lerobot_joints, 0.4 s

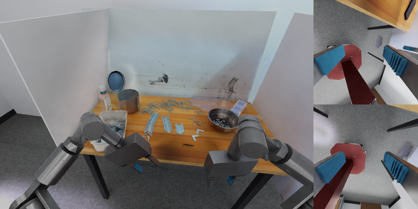R joints 153 -79 34 94 63 -117 -116, 335 -243 121, 0 1 -100, 7 -100 -1, 74. L joints -122 -102 128 -91 -37 96 -53, 390 31 136, 0 -57 -82, -1 -82 57, 74. Torso joints 111. Base. Camera 53 0 691, 81 -1 -59, 0 -100 1
{"right_j1.pos": 153.4, "right_j2.pos": -79.0, "right_j3.pos": 33.9, "right_j4.pos": 93.9, "right_j5.pos": 63.0, "right_j6.pos": -116.9, "right_j7.pos": -115.8, "right_grip.pos": 100, "left_j1.pos": -122.3, "left_j2.pos": -101.9, "left_j3.pos": 127.7, "left_j4.pos": -91.4, "left_j5.pos": -36.7, "left_j6.pos": 96.5, "left_j7.pos": -53.0, "left_grip.pos": 100, "t1.pos": 111.0, "forward.pos": 0.0, "left.pos": 0.0, "turn_left.pos": 0.0}

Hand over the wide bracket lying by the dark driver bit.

{"right_j1.pos": 153.4, "right_j2.pos": -79.0, "right_j3.pos": 33.9, "right_j4.pos": 93.9, "right_j5.pos": 63.0, "right_j6.pos": -116.9, "right_j7.pos": -115.8, "right_grip.pos": 100, "left_j1.pos": -122.3, "left_j2.pos": -101.9, "left_j3.pos": 127.7, "left_j4.pos": -91.4, "left_j5.pos": -36.7, "left_j6.pos": 96.5, "left_j7.pos": -53.0, "left_grip.pos": 100, "t1.pos": 111.0, "forward.pos": 20.1, "left.pos": -1.5, "turn_left.pos": 0.3}
